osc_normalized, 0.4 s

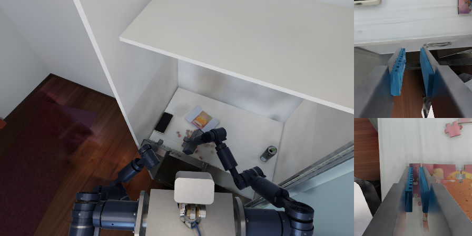R 487 26 27, 21 43 -88, 90 -44 0, 7. L 445 169 70, 43 -21 -88, -43 -90 1, 17. Camera -83 37 1326, 51 3 -86, 5 -100 -1

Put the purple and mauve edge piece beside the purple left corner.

[0.008, 0.003, -0.028, -0.003, 0.001, -0.015, 1.00, 0.000, 0.000, 0.000, 0.000, 0.000, 0.000, 0.66]
